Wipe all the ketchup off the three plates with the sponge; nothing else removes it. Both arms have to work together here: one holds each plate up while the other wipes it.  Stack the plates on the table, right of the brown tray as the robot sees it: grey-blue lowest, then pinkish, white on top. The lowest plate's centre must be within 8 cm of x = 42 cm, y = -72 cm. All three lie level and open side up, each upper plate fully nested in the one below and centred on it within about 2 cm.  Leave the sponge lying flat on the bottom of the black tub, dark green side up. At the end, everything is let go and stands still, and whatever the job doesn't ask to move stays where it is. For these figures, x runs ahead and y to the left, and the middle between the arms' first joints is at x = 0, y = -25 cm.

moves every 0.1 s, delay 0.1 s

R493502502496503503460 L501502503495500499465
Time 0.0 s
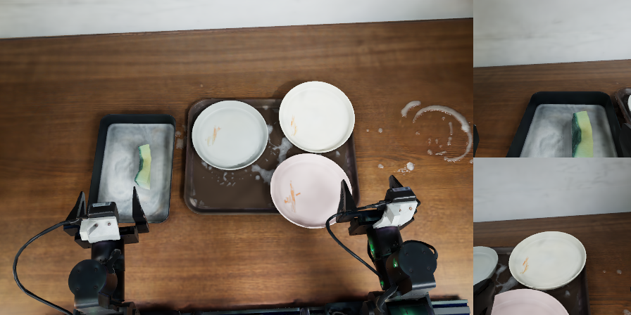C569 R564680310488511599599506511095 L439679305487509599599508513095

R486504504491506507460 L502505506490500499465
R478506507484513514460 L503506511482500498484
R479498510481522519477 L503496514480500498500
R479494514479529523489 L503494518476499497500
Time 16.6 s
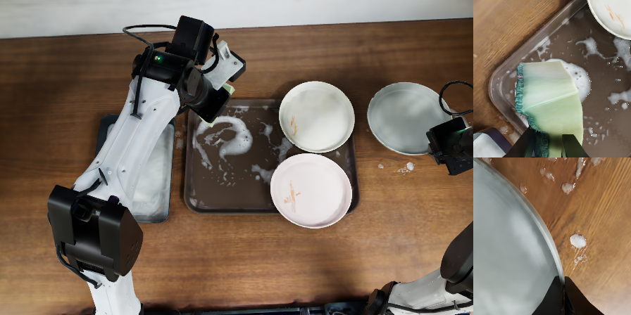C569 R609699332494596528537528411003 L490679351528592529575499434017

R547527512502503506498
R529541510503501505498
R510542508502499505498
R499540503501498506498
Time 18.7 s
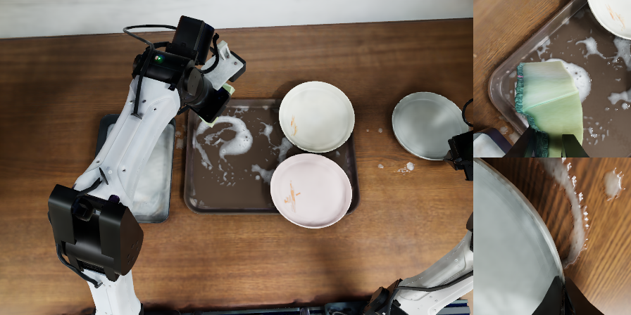C569 R625718336488595530530532410008 L490679351528592529575498434017

R501501499499500500518
hold
hold
hold
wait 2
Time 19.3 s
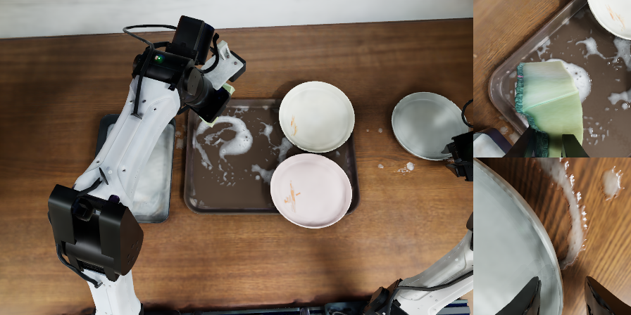C569 R625719335488595529530532410031 L490679351528592529575498434017

R501491502
R501483504
R503469503
R505458502502500497500
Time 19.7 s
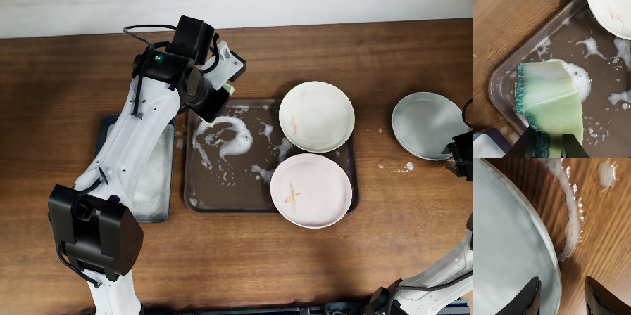C569 R625717334486595527529530409031 L490679351528592529575498434017

R491452492503496496500
R479446484504493495500
R459456476504488495500
R443474469501485497500
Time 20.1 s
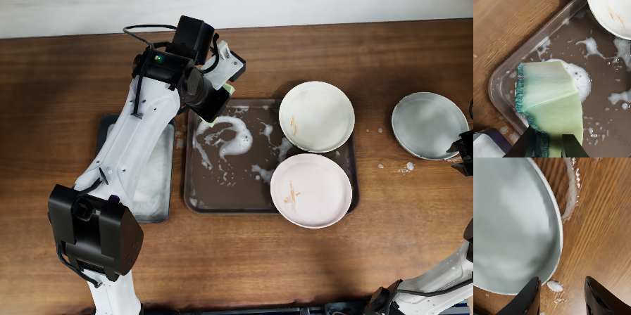C569 R621706330485595526532529410031 L490679351528592529575498434017

R431490466498483499500
R430495466497482499500
R432494465498483498500
R433494465499483498500
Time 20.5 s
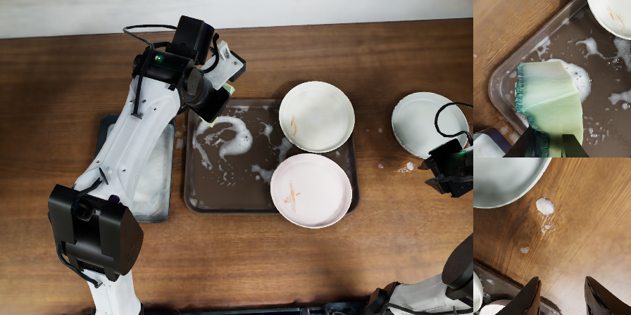C569 R597702318479596519549527417031 L490679351528592529575498434017

R434495464499483498500
R435497463498484499500
R439498465498486499500
R444498467497489499500
